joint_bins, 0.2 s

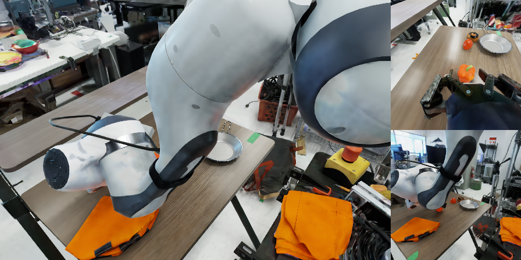R joints 26 64 -9 -77 -52 121 -48, 698 64 38, 20 -74 -64, -96 -27 0, 80. Camera 254 406 586, 50 -60 -62, -77 -64 0

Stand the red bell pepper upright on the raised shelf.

128 128 128 128 128 129 128 115
